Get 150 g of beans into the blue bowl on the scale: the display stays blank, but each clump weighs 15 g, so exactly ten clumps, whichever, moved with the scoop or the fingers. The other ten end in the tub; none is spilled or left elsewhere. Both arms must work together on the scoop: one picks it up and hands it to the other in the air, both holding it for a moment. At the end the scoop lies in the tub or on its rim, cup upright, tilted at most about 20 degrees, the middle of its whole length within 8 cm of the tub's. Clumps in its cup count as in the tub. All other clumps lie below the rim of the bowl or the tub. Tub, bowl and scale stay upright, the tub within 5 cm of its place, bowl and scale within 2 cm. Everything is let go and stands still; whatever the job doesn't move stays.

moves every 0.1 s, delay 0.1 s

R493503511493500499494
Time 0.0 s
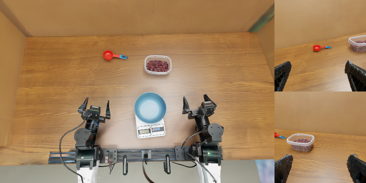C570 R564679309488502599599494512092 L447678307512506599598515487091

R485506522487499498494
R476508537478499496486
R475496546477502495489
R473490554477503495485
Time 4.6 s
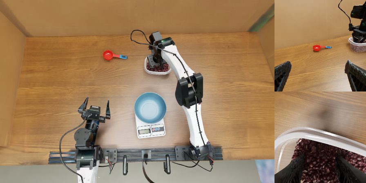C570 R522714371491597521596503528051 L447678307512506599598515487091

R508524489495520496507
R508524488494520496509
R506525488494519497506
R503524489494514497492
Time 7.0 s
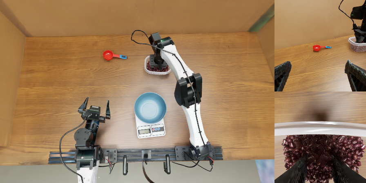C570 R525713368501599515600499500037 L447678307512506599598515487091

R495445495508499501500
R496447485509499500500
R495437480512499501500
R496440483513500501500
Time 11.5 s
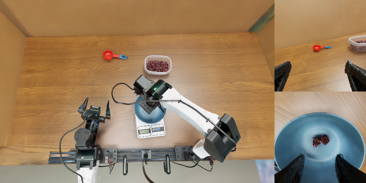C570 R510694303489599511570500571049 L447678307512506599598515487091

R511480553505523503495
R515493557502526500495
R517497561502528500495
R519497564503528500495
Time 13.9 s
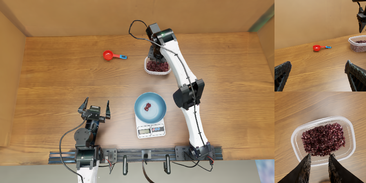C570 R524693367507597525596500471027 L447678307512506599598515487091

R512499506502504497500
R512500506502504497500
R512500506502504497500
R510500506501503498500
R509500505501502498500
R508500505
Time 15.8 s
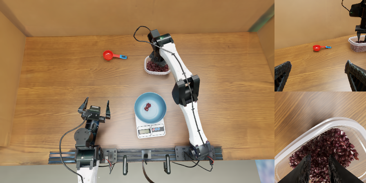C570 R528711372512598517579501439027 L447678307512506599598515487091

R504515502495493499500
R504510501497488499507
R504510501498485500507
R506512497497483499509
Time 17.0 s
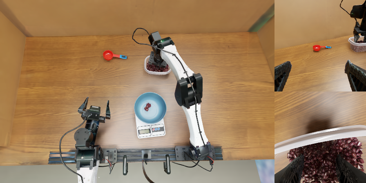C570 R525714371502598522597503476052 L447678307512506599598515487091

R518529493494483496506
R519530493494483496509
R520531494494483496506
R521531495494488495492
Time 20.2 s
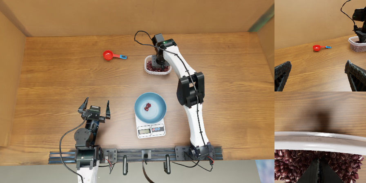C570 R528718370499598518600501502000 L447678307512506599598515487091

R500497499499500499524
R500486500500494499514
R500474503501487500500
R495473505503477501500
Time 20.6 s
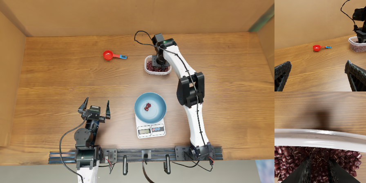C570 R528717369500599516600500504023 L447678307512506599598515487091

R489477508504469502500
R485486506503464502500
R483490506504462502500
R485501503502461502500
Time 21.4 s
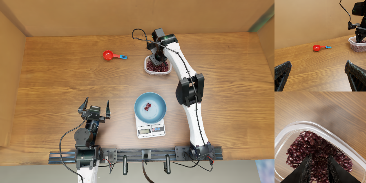C570 R523711372487597518580499560023 L447678307512506599598515487091

R498515496498505501506
R499509495498511501508
R500510494498515501506
R500512492498517500508
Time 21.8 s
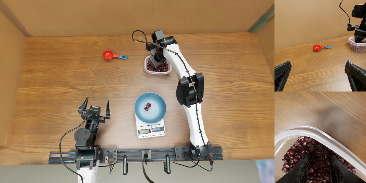C570 R523714373487597520581499558032 L447678307512506599598515487091

R500514491497517500506
R499516490496518500509
R498518489496518499506
R498520489495518499508
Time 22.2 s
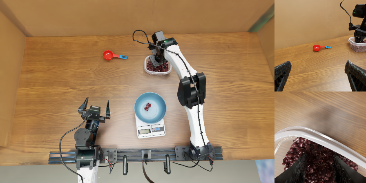C570 R524714373489596524590499544042 L447678307512506599598515487091

R497522488495518499506
R497524487495518500509
R496526485494517500506
R495527483493517500509
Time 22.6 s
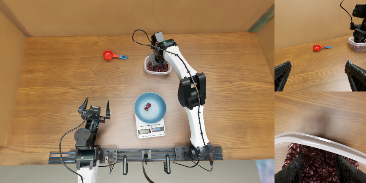C570 R525714374494596528596499526052 L447678307512506599598515487091

R495527481492516499506
R496527482492517499508
R496523486494518500506
R498523487494514500492
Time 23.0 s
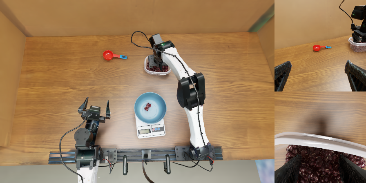C570 R524716372498596528599499512061 L447678307512506599598515487091

R498524486494510500492
R498523487493507500492
R497516490494503500492
R496510494496502500492
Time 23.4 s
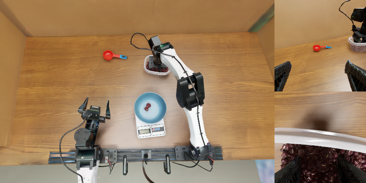C570 R524718371500597526600499502052 L447678307512506599598515487091

R496507496497501500492
R496505497497500500492
R495504498497500500492
R495503499498500500492
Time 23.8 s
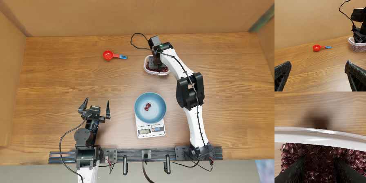C570 R524718370500597525600500501040 L447678307512506599598515487091

R495504500498500500492
R495504499499500500495
R495504499499500500495
R496504498499500500506
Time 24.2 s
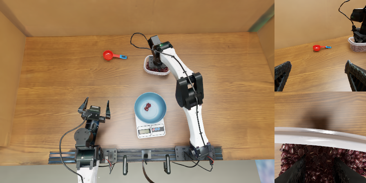C570 R524718370500597524600499501038 L447678307512506599598515487091

R496504498
R496504498
R496504498
R497497498499500500508
R498491499
R498474500
R498459503
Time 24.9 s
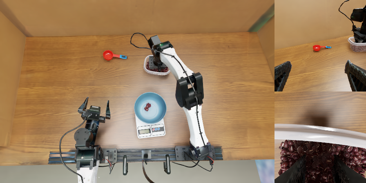C570 R525717369501598522600498501038 L447678307512506599598515487091

R498446500503499501500
R498441494505499502500
R500444485505499502500
R500438481508499502500
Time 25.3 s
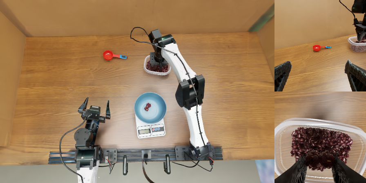C570 R525706367502598519600498501038 L447678307512506599598515487091

R499438481509499502500
R498449482508500502500
R499470487505500500500
R500484492
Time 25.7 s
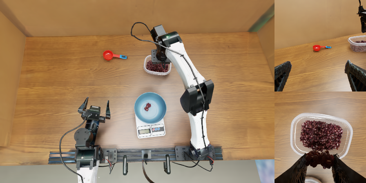C570 R525691362500597526600500502038 L447678307512506599598515487091

R501489496
R501488497
R500488496
R500488496
R500488497
R500487497
R500487497
R497487483502495500500
R495487470501489499500
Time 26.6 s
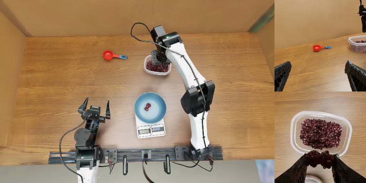C570 R526691361500597525600499502038 L447678307512506599598515487091

R490483452501481500500
R485477443502474501500
R483477436501469501500
R483481435501467502500
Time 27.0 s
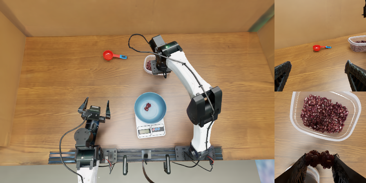C570 R524691345499598522598497519038 L447678307512506599598515487091

R484487435500470502500
R485489434500473502500
R485490435500475502500
R486491435500476502500
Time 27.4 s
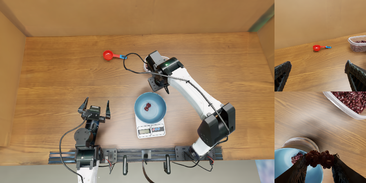C570 R520689324493598518588498547038 L447678307512506599598515487091

R488497437500476502500
R489504438499475502500
R492518454500483503500
R494529470500490503500
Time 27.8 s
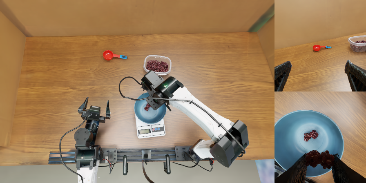C570 R517691303489598514574498567038 L447678307512506599598515487091

R498534484500496502500
R500532490
R499523493
R499518494
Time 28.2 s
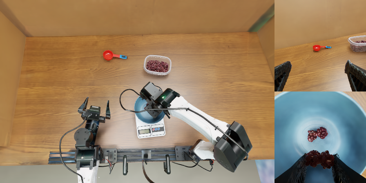C570 R516702299487598515571499571038 L447678307512506599598515487091

R499510495
R499506495
R498503496498499500514
R498502496498499500514
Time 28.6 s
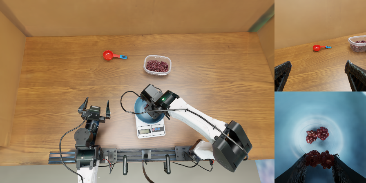C570 R516705298487598515571499571041 L447678307512506599598515487091

R498502496499499500508
R498501496
R498501496
R498501496
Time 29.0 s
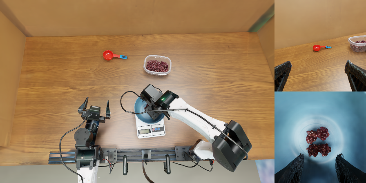C570 R516705298487598515571499571051 L447678307512506599598515487091

R498487496
R498473497
R497453505
R492436516503501505500
R494446530505509506495
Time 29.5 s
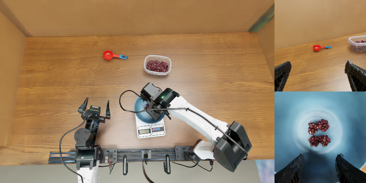C570 R518698297491599511570499571051 L447678307512506599598515487091

R497463541505516505495
R504483548503522503495
R507493552502525501495
R509496555502526501495
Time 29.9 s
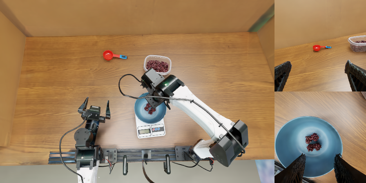C570 R516688309488598516580500560045 L447678307512506599598515487091

R510494558503527500495
R512496559503527500495
R513497560504528500495
R513498554504528500495
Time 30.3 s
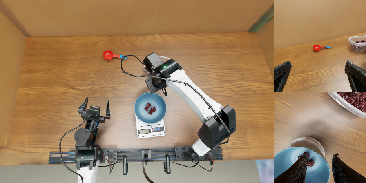C570 R518688327492598520593500538038 L447678307512506599598515487091

R513499548503528499495
R513499543503528499495
R513500544504529499495
R514501544504529499495
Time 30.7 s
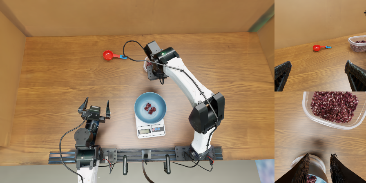C570 R519690341498598522599499512032 L447678307512506599598515487091

R515501545504530499495
R516502545504530499500
R517503545505530499500
R516503542505527499500
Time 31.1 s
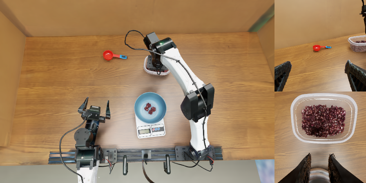C570 R521691354505597523599498485027 L447678307512506599598515487091

R516503538504525499500
R514501531505521500500
R513501526507517500500
R512498516505512500500
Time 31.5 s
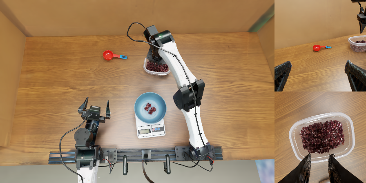C570 R523694365510597524593500464027 L447678307512506599598515487091

R511496509504508499500
R510497507503505498500
R510499505502504498500
R510499505501503498500
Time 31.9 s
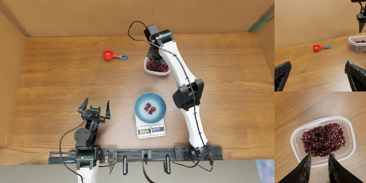C570 R524693367511596526591501458027 L447678307512506599598515487091

R510499504501503498500
R510499505501503498500
R510499505501503498500
R511504507501508500500
R512510508501514501500
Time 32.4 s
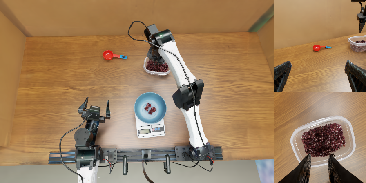C570 R524693367511596526591501458027 L447678307512506599598515487091

R513519510500522504500
R514528511500528506500
R514535509496529505500
R513538505493528505500
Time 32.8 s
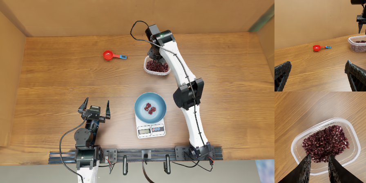C570 R525697370511596526581506442027 L447678307512506599598515487091

R509536506494520503500
R507532505496512502500
R506524504497507501500
R506520503497504500500
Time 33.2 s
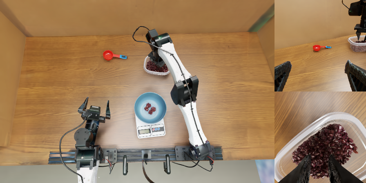C570 R527709370513598517570503428027 L447678307512506599598515487091

R507520502497498499500
R507516503498493499500
R508510501497488499508
R508505498496485499508
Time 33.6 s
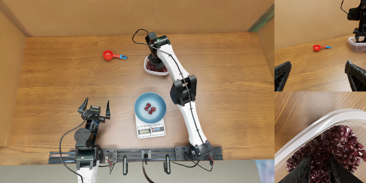C570 R527716370514598514572500430028 L447678307512506599598515487091

R507502500498484499510
R507502499499483500506
R506498499500483500508
R507499497499482500506
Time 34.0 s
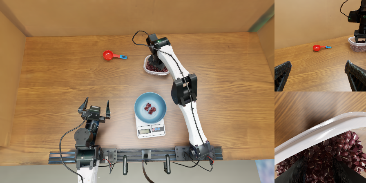C570 R527718370512598514581498442040 L447678307512506599598515487091

R506501496498482500508
R506503496498482500506
R505505496498482501508
R505507495498481501506
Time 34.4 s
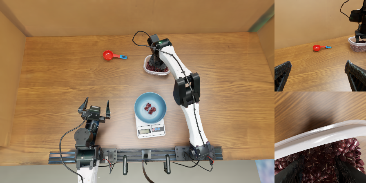C570 R528718370510598517590498456049 L447678307512506599598515487091

R505509494497481501509
R505511494497481500507
R506512494496482500509
R506513493495482500506
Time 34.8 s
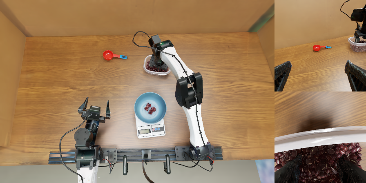C570 R528718370507598521596499473059 L447678307512506599598515487091

R505514492495486500492
R504515491495491500492
R504513492495495501492
R503512493495497501492
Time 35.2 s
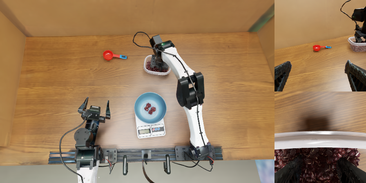C570 R528718370505597522599498485054 L447678307512506599598515487091

R503509494495498502492
R502507495495499502492
R503505496496500501492
R503503499497500500492
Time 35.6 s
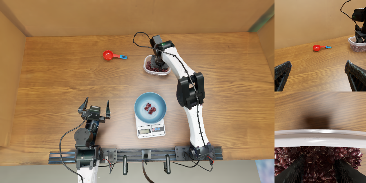C570 R528718369504598521599499486043 L447678307512506599598515487091

R503503500497500501492
R503503502498500501492
R503503502498500501495
R503503502499500501506
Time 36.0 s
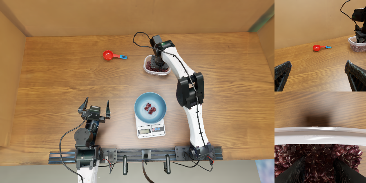C570 R528718369504598519599499486040 L447678307512506599598515487091

R503503502
R504504500
R504504501
R504504500
R503497500498500500508
R501491500
R500474502
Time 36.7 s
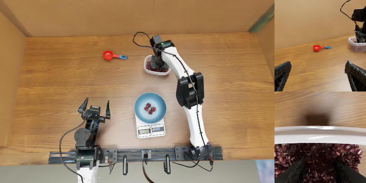C570 R528718368504598517599498486040 L447678307512506599598515487091

R499460505
R496446502505500502500
R493440498508500502500
R490443488509500501500
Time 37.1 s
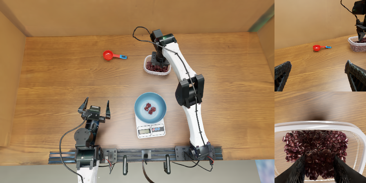C570 R528708367505599515599497486041 L447678307512506599598515487091

R485433487513500501500
R487435487514500501500
R493447489512501500500
R500468493508502499500
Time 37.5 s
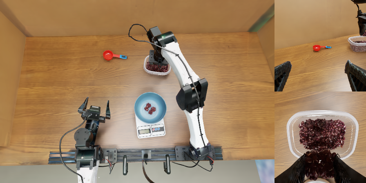C570 R523694362503598522599499488041 L447678307512506599598515487091

R503482498505502498500
R503486500504502499500
R503485500504501499500
R502485500504501499500
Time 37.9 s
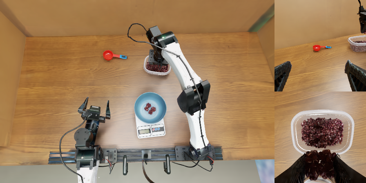C570 R523691361504597524599499487041 L447678307512506599598515487091

R502485500504501499500
R502485500504501499500
R502485500504501499500
R502485500504501500500
R501485500504500500500
R501485500504500500500
R499485488503494499500
R496484476503488499500
R492481459502479500500
R488475450503472501500
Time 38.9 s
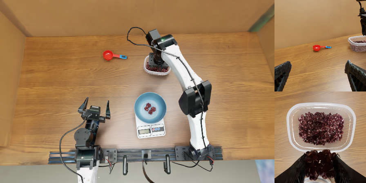C570 R523693356505597522600497492041 L447678307512506599598515487091

R487475447502467502500
R486479447501465502500
R486485445500467501500
R485488441500468501500
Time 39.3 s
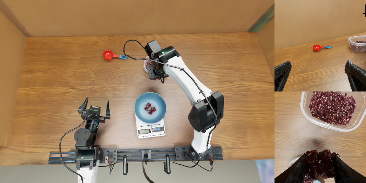C570 R520690339498598521597497522041 L447678307512506599598515487091

R485488437500469502500
R485487436500470503500
R487492437500470503500
R487499440500469503500
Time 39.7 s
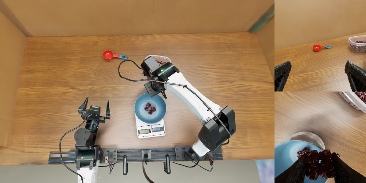C570 R516689317493598516586498551041 L447678307512506599598515487091

R491514455500477503500
R493526469500486503500
R498532483500494502500
R500531490500497501500
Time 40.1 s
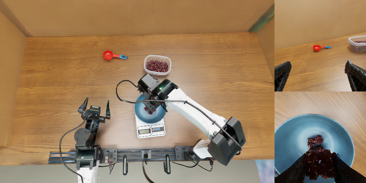C570 R513697304488598514573499569041 L447678307512506599598515487091

R499521495
R499515496
R499508497
R499504497
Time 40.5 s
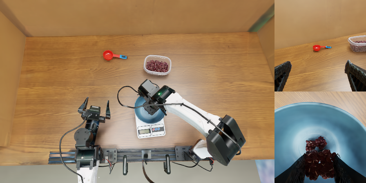C570 R514705303487598514572499569041 L447678307512506599598515487091

R499501498500498500514
R499501498500498501514
R499501498500498500508
R499500497
